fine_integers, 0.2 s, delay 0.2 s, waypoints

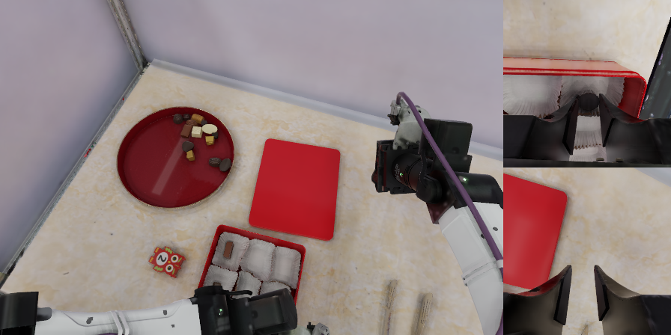R 527 -162 136, 59 26 -76, 40 -92 0, 32. L 146 -23 29, -5 -51 -86, -98 -13 13, 28. Camera 152 1 750, 43 15 -89, 33 -94 0
52715,-16231,13642,-27617,-5799,-10155,3179,14601,-2328,2904,20353,-17271,4163,2781

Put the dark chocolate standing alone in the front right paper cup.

52717,-16229,13653,-27714,-5745,-10204,3192,14798,-2740,3112,20136,-17186,4478,0
